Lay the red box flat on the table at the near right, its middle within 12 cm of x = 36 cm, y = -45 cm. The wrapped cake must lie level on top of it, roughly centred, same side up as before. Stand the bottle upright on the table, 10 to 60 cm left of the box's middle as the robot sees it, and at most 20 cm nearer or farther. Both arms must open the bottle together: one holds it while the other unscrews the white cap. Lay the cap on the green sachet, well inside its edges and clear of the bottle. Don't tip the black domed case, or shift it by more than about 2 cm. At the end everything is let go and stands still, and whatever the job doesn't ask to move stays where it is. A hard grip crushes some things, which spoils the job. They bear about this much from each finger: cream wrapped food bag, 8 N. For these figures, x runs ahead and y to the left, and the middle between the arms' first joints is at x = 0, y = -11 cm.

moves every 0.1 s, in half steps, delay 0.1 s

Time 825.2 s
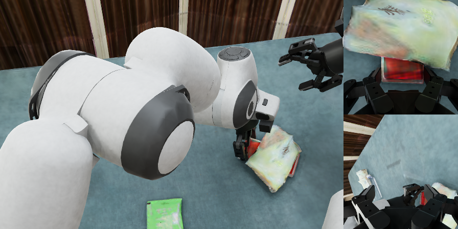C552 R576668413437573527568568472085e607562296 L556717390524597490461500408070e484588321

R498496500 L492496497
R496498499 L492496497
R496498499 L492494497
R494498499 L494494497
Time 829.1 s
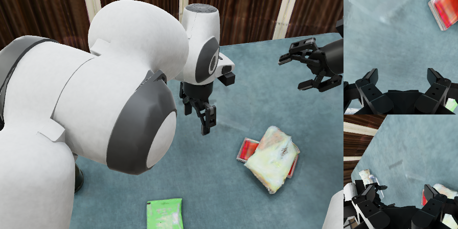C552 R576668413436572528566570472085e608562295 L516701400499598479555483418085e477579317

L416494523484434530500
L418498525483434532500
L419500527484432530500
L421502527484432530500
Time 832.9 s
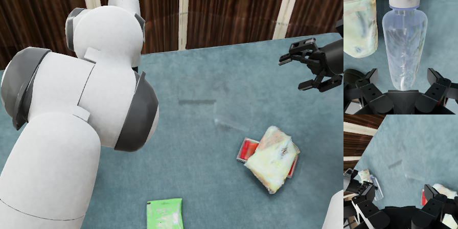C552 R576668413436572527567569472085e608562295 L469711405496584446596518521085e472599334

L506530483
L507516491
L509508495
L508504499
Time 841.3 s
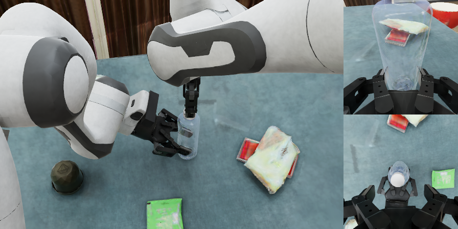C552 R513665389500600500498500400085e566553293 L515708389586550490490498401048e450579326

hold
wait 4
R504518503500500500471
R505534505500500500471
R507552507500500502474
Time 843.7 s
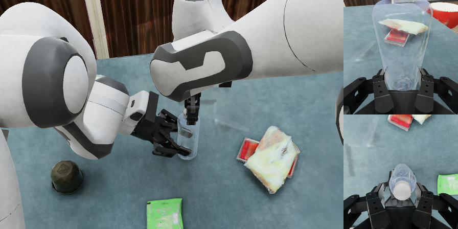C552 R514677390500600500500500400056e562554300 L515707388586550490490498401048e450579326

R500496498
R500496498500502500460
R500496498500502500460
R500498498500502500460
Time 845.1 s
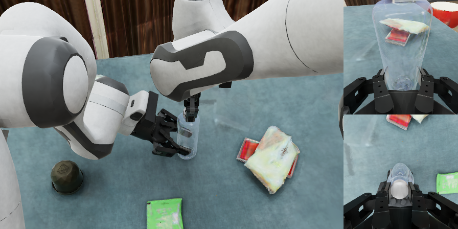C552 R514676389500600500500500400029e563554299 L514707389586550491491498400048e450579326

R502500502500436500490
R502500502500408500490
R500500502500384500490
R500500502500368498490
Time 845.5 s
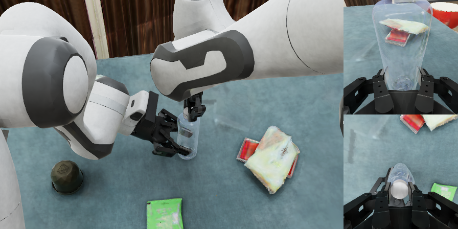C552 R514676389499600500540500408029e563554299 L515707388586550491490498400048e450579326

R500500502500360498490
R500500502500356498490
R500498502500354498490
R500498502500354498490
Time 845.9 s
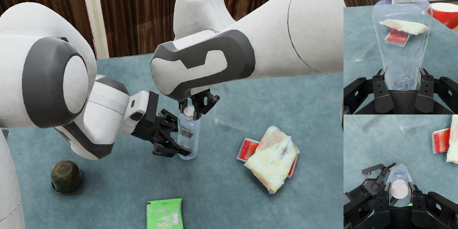C552 R514676389499600500591501459029e563554299 L515707388586550491490498400048e450579326

R500498502500358498490
R502498502500362498490
R502502502501378496490
R502504502501394496490
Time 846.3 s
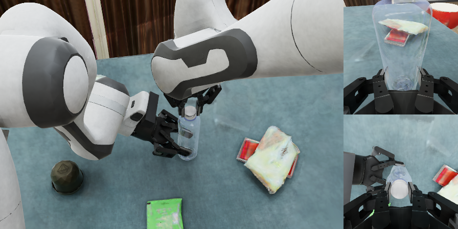C552 R514675389498600500596502529029e564553299 L515708388586550491490498401048e450579326

R502500502501420496490
R502492502501440496490
R502482502501460496490
R501472504501472496490
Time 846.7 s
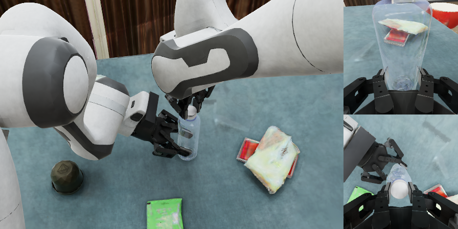C552 R514675389498600499580502560029e564553298 L515708388586550490490498401048e450579326

R501462504501482496490
R501456504501488496490 L499500504
R501460504501492494490 L499498504
R502468502501492494490 L499498506
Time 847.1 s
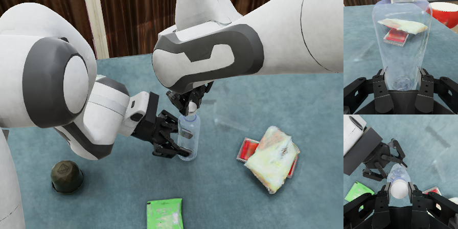C552 R514670390497600500577502564029e566553297 L515708388586550490489498401048e450579326

R504480501499494494490 L499498506
R504490501499494494490 L499498504
R504494503499494492490
R504496503499494492490
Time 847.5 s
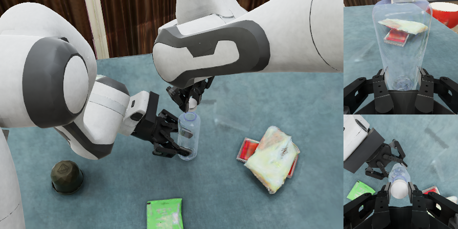C552 R514668389497600500577503564029e567553295 L515707388586550490489498401048e450579326

R504496503499494492490
R504496503499494492490
R501496504501496494490
R499500504
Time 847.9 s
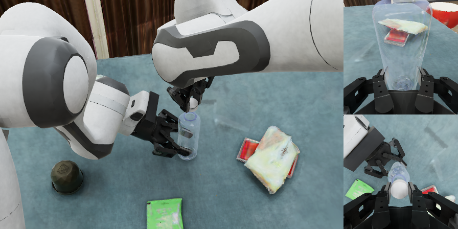C552 R514667389499600500575501566029e567553295 L515707388586550490489498401048e450579326

hold
R500504502
R500504502
R500504502
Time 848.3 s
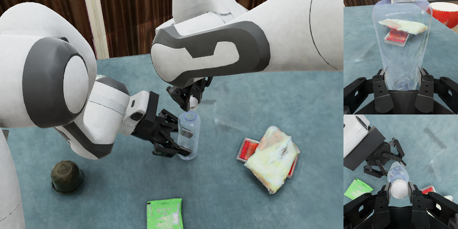C552 R514667389500600500575500566029e567553295 L515707388586550490489498401048e450579326

R500504502
R492506485 L500502502500500500536
R486508468498502500490 L500500502500500500536
R476512430496502499490 L500500502500500500536
R468516399 L500502502500500500525
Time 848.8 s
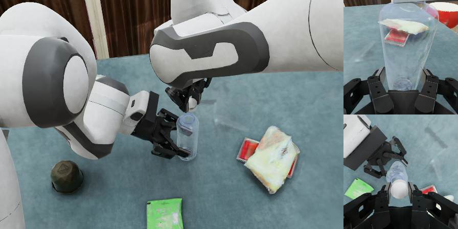C552 R513668387501600499575500566029e567553295 L515707388586550490490498401072e450579326

R459522363496500499490 L500502502500500500513
R456522338496500499490
R457538332 L488492502
R463554335498502502490 L475482503
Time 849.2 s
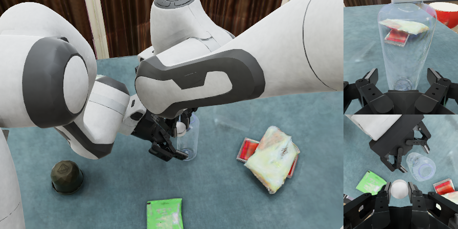C552 R505673368504600495575500567029e568552291 L515707388586550490490498401084e450579325

R471586359 L457464504
R477612380497504506490 L443450502
R483636409497504506490 L434440499
R486652429495504505490 L428436494
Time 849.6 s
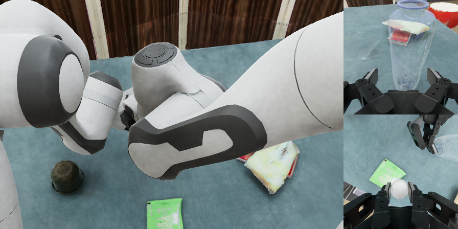C552 R500686349504600495574500568029e566553290 L508702391586551491491499400084e448577323

R487648450495506503490 L431438488
R487640462496506501490 L435442485
R487614476 L448454483
R490590486 L460464482
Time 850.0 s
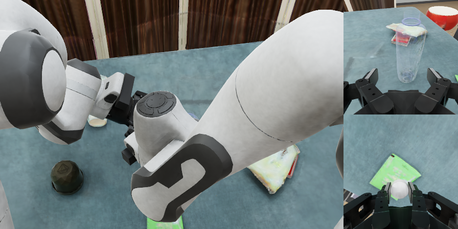C552 R500708342504600493574501567029e553555299 L497693393586551492491499400084e445572319

R491562493 L478480481
R490540499 L491490479
R488520502 L497498477
R490508503 L499500478
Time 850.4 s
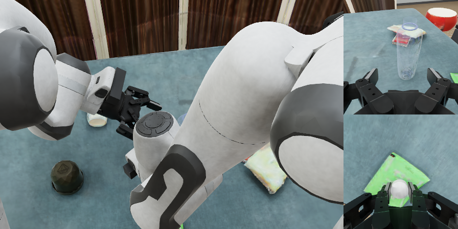C552 R500715341505600493575501566029e545558304 L495691393586551492491499400084e444571317

R490502501 L499498480
R492502501 L499498482
R492502499 L498496486
R492502499 L497496490
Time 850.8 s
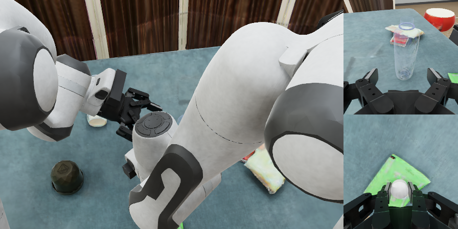C552 R499715342505600493575501566029e545558304 L496692391586550490490498401084e444571317

R496504499 L497496495
R498504500 L498498498
R502504500
R504502501
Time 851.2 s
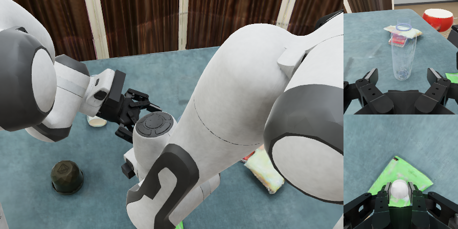C552 R498715341503600493575503566029e544559304 L495691390586550490490498401084e444570316

R504502501
R504500501
hold
hold
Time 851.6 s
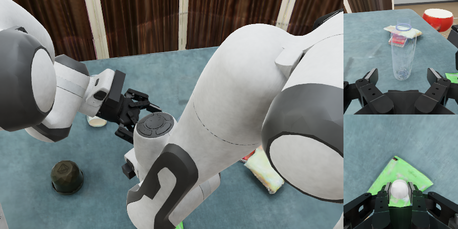C552 R498715342503600493575503566029e544559304 L495691390586550490490498401084e444570316

hold
R502482498
R502464498
R502454488
R503444478
R506460471
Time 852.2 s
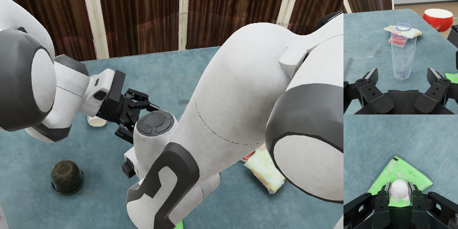C552 R498713342502600492575503566029e546558303 L495691390586550490490498401084e444570316

R507480465
R508500469
R508512475
R502518484
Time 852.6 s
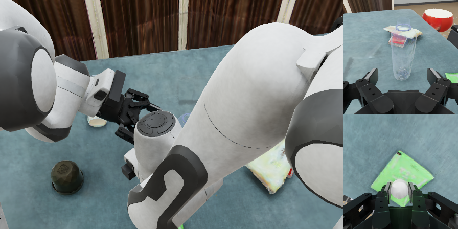C552 R499712338502600492574503567029e547557302 L495691390586550490489498401084e444570316

R499522490
R497520492
R495514493
R495508493
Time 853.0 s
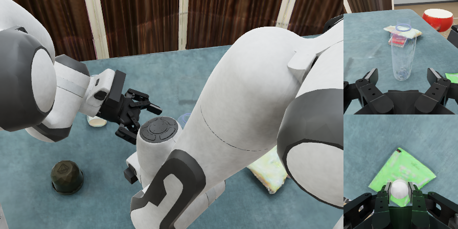C552 R499715338503600492575503567029e546558302 L495691390586550490489498401084e444570316

R493502495
R491500495
R491500495
R492500497
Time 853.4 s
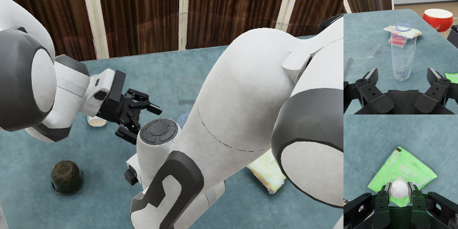C552 R499715337503600492574503567029e545558303 L495691390586550490489498401084e444570316

R494500499
hold
R499500504
R501500504
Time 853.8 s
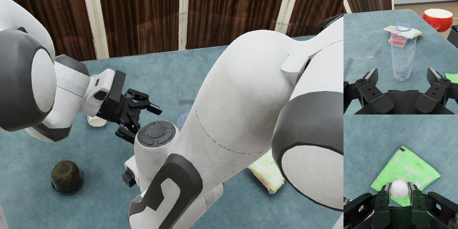C552 R498715337503600493575503566029e545558302 L495691390586550490489498401084e444570316

hold
hold
hold
hold
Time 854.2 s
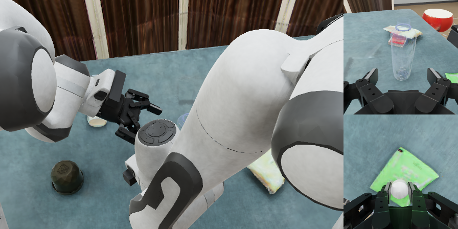C552 R498715337503600493575503566029e545558302 L495691390586550490489498401084e444570316

hold
R500500500500500500523
R500500500500500500523
R500500500500500500523
R500500500500500500512
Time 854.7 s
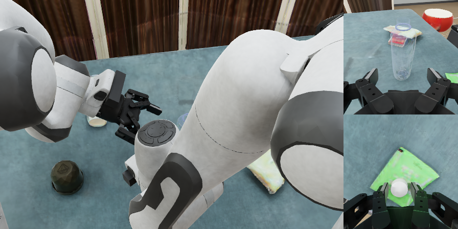C552 R498715337503600493575503566052e545558302 L495691390586550490489498401084e444570316

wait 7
R500482502
R499464504
R512432512
R526400518
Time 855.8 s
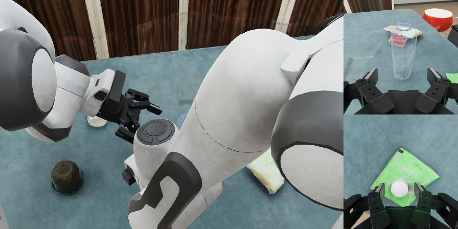C552 R498714338503600492576503565052e548557301 L495691390586550490489498401084e444571317

R539384524
R549378523
R550398517
R549422509
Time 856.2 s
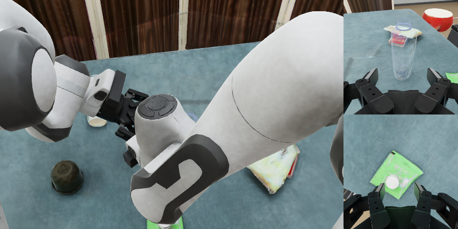C552 R501700343503600492576503565052e558554296 L495691390586550490489498401084e444571317

R541454498
R531476492
R526488489
R523492491
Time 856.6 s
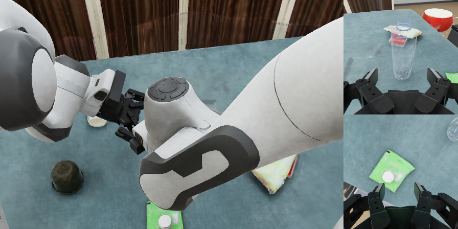C552 R504695344502600492577503564052e565552292 L495691390586550490489498401084e444571317

R521492493
R521490493
R519490495
R513488496
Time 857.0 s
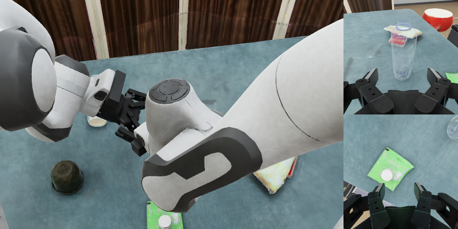C552 R505695343503600492576503565052e567552291 L495691390586550490489498401084e444571317

R506490497
R502494498
hold
hold
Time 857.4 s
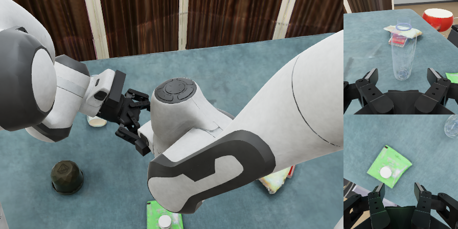C552 R506693343502600493576503565052e569552289 L495691390586550490489498401084e444571317

R498504502
R498504502
R498504502
R498504502
R498504502
R498504502
R498504502
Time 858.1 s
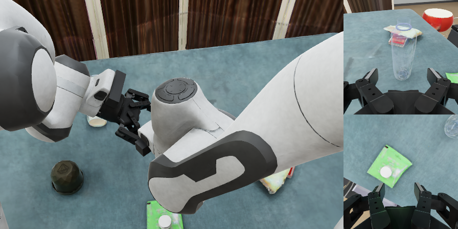C552 R507693343502600493575503566052e569552289 L495691390586550490489498401084e444571317

R498504502
R498504502
R498504502
R498504502
R497502504
R497502504
R495500503
R497500504
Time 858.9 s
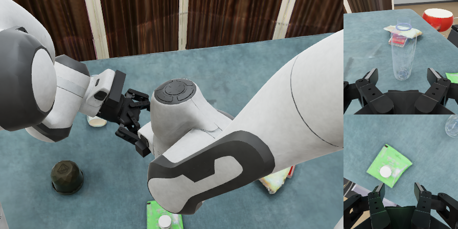C552 R507694343503600493575503566052e569552289 L495691390586550490489498401084e444571317

hold
hold
hold
hold
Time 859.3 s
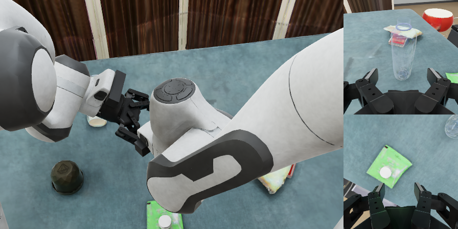C552 R506694343503600493575503566052e569552289 L495691390586550490489498401084e444571317

done
